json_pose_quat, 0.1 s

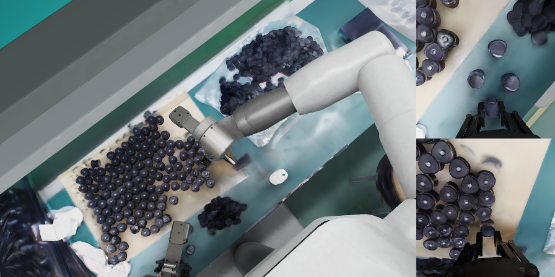R 321 -78 31, 0 -1 -100, 16 -99 1, 18. L 173 170 14, 13 -16 -98, -78 -63 0, 21. Camera 193 45 1054, 17 -14 -98, -64 -77 0
{"right": {"position": [0.321, -0.078, 0.031], "rotation": [0.004, 0.997, 0.080, 0.001], "gripper": 0.018}, "left": {"position": [0.173, 0.170, 0.014], "rotation": [0.044, 0.898, -0.428, 0.095], "gripper": 0.021}}

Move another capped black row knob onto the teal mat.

{"right": {"rotation": [0.005, 0.997, 0.081, 0.001], "gripper": 0.033}, "left": {"position": [0.173, 0.171, 0.013], "rotation": [0.043, 0.899, -0.424, 0.095], "gripper": 0.032}}
